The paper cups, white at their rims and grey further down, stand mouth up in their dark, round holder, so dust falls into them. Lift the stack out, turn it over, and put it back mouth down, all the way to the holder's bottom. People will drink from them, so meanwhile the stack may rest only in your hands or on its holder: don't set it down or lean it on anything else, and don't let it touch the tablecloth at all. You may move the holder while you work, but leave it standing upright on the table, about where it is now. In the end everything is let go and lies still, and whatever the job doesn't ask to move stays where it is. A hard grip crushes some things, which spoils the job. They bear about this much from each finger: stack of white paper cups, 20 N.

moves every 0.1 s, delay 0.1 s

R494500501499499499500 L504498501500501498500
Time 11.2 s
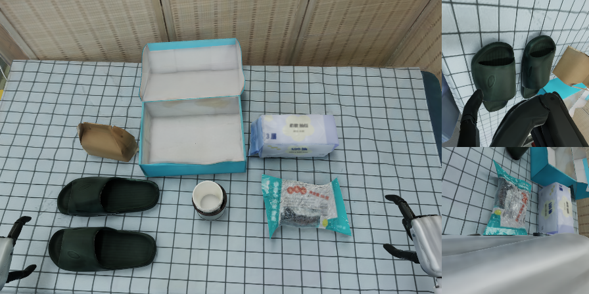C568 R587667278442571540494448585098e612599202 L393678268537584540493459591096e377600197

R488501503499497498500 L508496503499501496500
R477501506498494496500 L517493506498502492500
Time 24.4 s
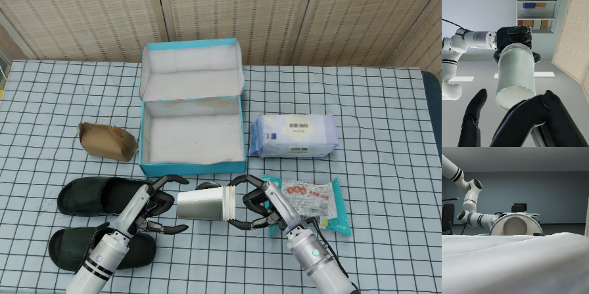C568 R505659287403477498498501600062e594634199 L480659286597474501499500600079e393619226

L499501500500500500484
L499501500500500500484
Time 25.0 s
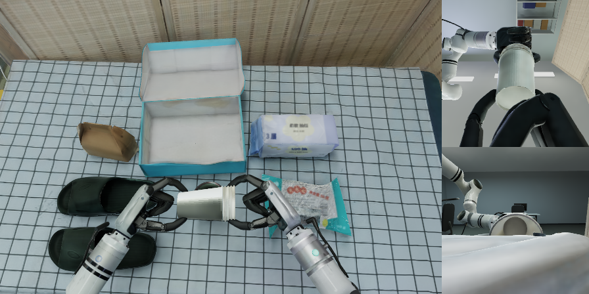C568 R505659287403477498498501600062e594634199 L480659286597474501499500600050e393619226

R501500500500500500536
R501500500500500500536
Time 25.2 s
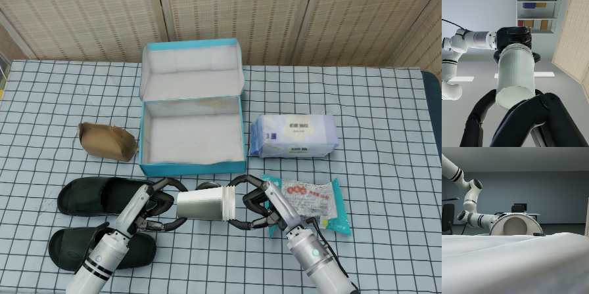C568 R505658287403476498498501600068e594634199 L480659286597474501499500600050e393619226

R500501499500500499517
R500501499500500499505
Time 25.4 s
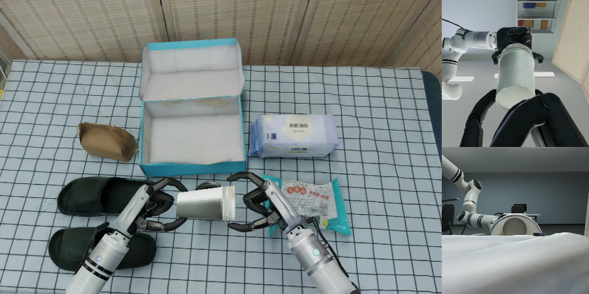C568 R505659287403477498498500600088e594634199 L480659286597474501499500600050e393619226

hold
hold
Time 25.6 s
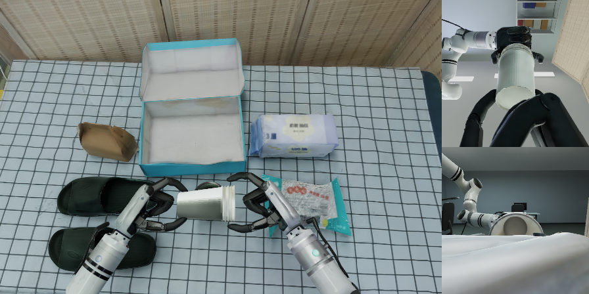C568 R505659287403477498498501600088e594634198 L480659286597474501499500600050e393619226

hold
R501500500
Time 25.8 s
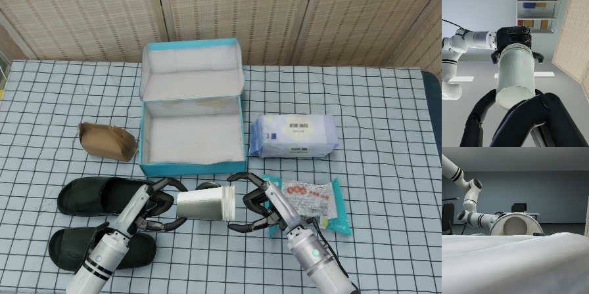C568 R505659287403477498498501600088e594634198 L480659286596474501499500600050e393619226

R502500500
R508500500
R514500500
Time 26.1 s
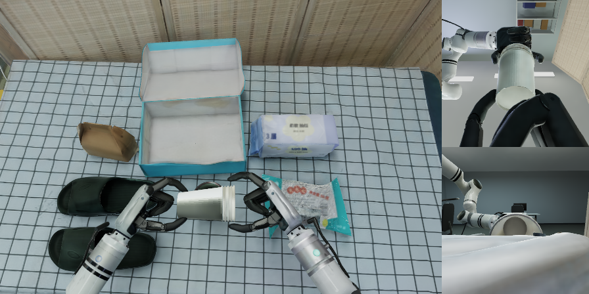C568 R506658287403476499499501600088e595633199 L480659286596474501499500600050e393619226

R522502499 L500499500502501503500
R527502499 L500499501504502506500
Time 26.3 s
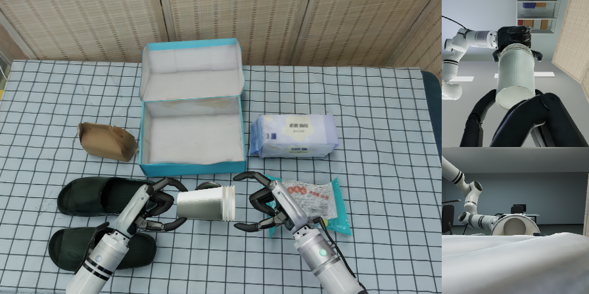C568 R509658287403475499499501600088e598630200 L480659286597475500499500600050e393619226

R531501499 L501497502506505509500
R533500499 L501496503508506512500
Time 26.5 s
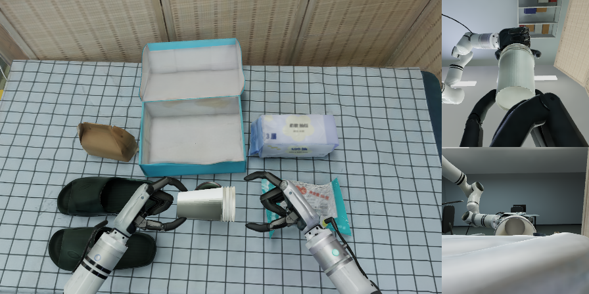C568 R515658287403475499499502600088e602625202 L480659286598480498502496600050e392617227

R534500499 L501495503510507514500
R534500499 L501495503510508514500
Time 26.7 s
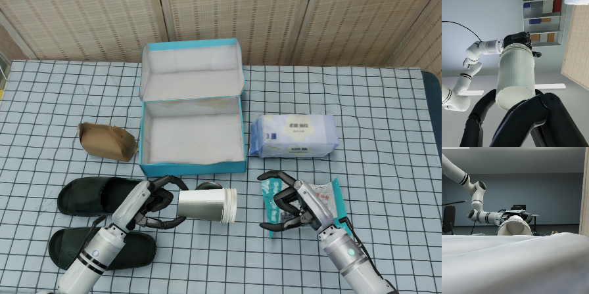C568 R523658287403475499499501600088e605619203 L480659287599490492507491599050e392613229

R520501499 L501496503506505509500
R520500499 L501497503506504509500
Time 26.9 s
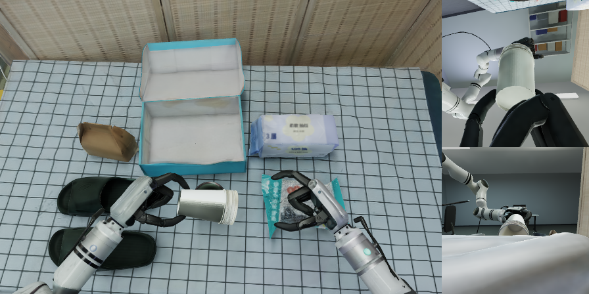C568 R529658287403476499499501600088e607615205 L480658287599499487513486598050e391609231

R528499498 L502496503509506513500
R530500499 L502494504511507515500
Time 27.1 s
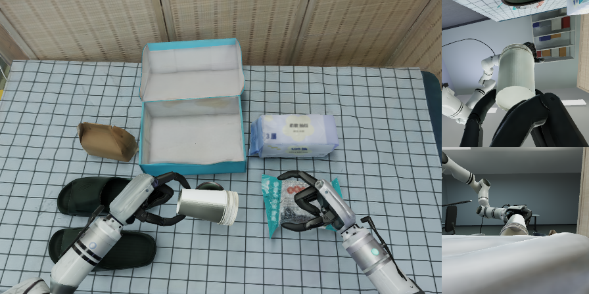C568 R533657287403476499499501600089e608612205 L480658288598508484517482597050e391606232

R522500499 L503494504511508515500
R513500499 L504494504510508515500
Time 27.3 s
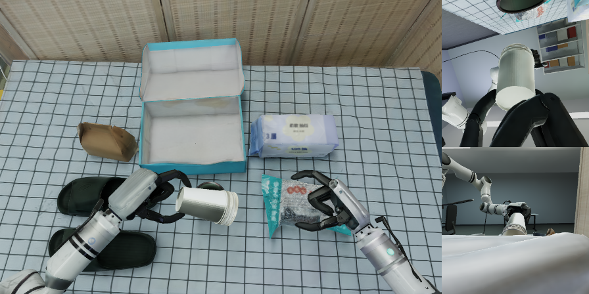C568 R539657287403476499499501600089e609609206 L480657288596521480524478594050e391601234

R507501499 L505494505511508515500
R502500499 L506494506511508514500
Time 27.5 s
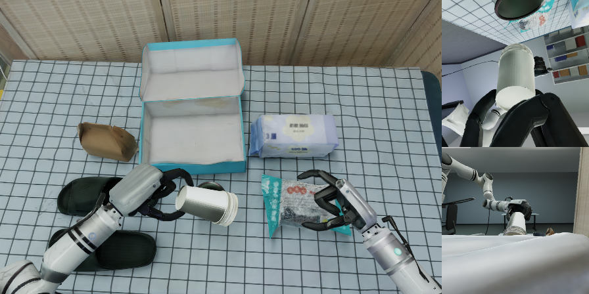C568 R542657287403477499499501600089e609608206 L481656289591533477533474591050e392596236

L506495505510507515500
L506495505510507515500
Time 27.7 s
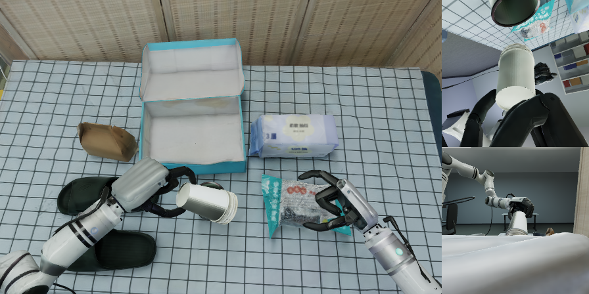C568 R542657287403477499499501600089e609608206 L482656290586545475541472587050e393592238

L507494504510508514500
L507494505511508515500
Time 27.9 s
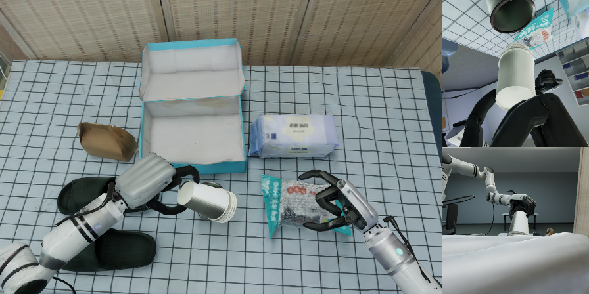C568 R542657287403477499499501600089e609608206 L483655291579556474548471582050e395587239

L507494505511508515500
L507495505510507515500
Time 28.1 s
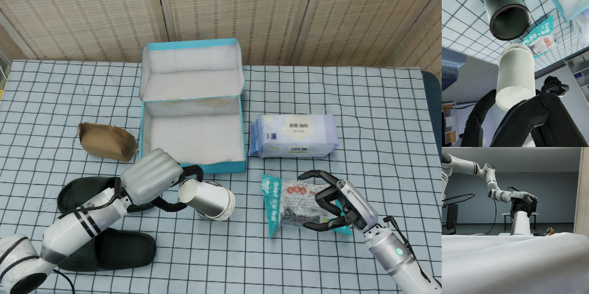C568 R542657287403477499498501600089e609608206 L484655292570567474556471577050e397583241

L506496505510507515500
L506498503510508514500
